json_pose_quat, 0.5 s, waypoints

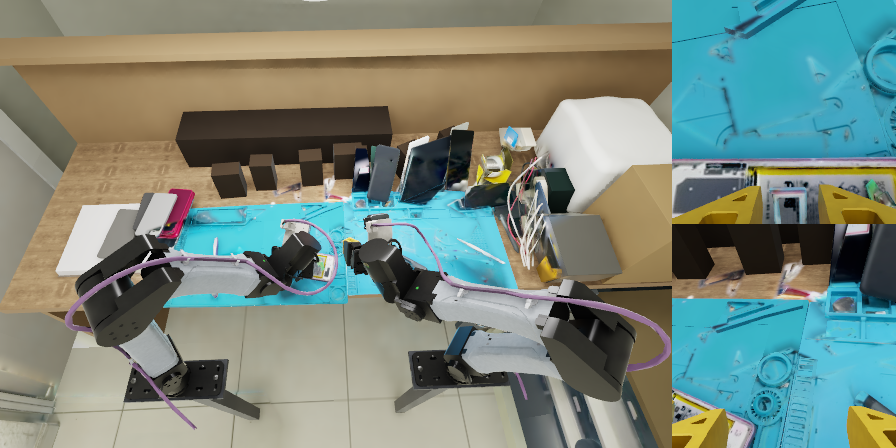R 264 -109 136, 86 26 -45, 21 -97 -16, 48. L 285 40 48, 69 -17 -71, -21 -98 3, 20. Camera -143 -33 850, 54 -2 -84, -4 -100 0
{"right": {"position": [0.264, -0.109, 0.136], "rotation": [0.122, -0.849, -0.048, -0.512], "gripper": 0.048}, "left": {"position": [0.285, 0.040, 0.048], "rotation": [0.054, 0.919, -0.092, 0.379], "gripper": 0.020}}

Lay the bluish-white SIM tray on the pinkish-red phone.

{"left": {"position": [0.277, 0.050, 0.025], "rotation": [0.034, 0.928, -0.100, 0.357], "gripper": 0.030}}
